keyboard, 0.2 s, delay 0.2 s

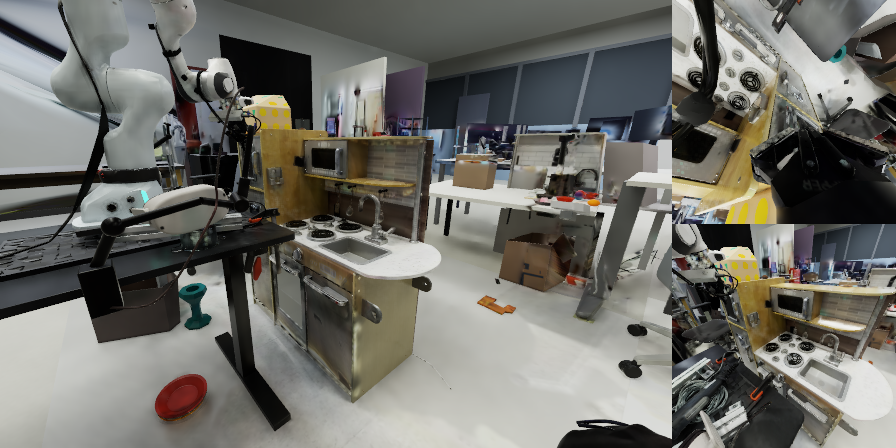R -408 28 1257, 9 94 33, -99 4 16, 0. Camera 404, 0 29 96, 100 0 0

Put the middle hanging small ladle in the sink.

> d14 f13 s7 k1 q2 x1
